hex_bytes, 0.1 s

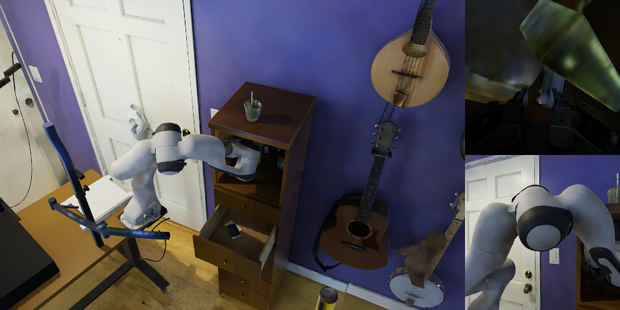R 109 1190 1479, 43 55 71, 30 66 -69, 31. Camera 858, 0 64 77, 100 1 0

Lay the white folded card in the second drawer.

7EB80681D8017F57FAA1C
